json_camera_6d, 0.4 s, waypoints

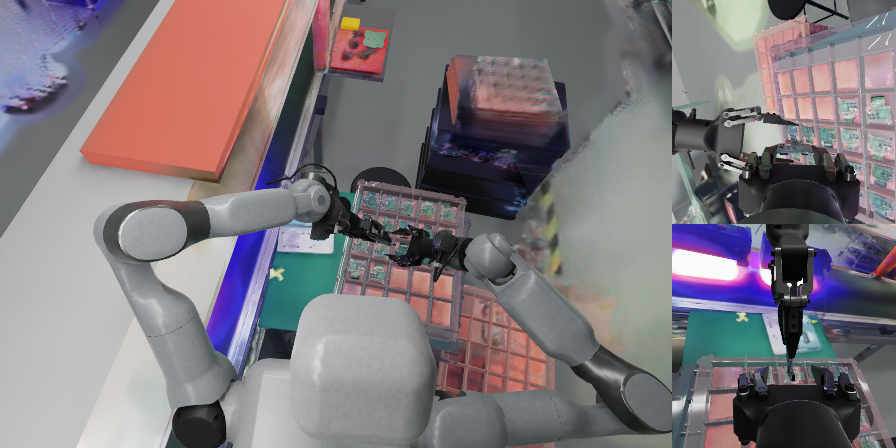R 149 55 1082, -58 -3 82, 32 -93 19, 63. L 120 43 1061, 65 36 67, -73 2 69, 53. Camera 1244, 2 -49 -87
{"right": {"position": [0.149, 0.055, 1.082], "rotation": [-0.752, -0.372, -0.544, 0.321, -0.928, 0.190], "gripper": 0.063}, "left": {"position": [0.120, 0.043, 1.061], "rotation": [-0.230, 0.933, -0.276, -0.725, 0.025, 0.688], "gripper": 0.053}}

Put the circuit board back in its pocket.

{"right": {"position": [0.148, 0.056, 1.085], "rotation": [-0.751, -0.375, -0.543, 0.322, -0.927, 0.195], "gripper": 0.064}, "left": {"position": [0.117, 0.040, 1.062], "rotation": [0.440, 0.550, -0.710, -0.626, 0.755, 0.198], "gripper": 0.012}}
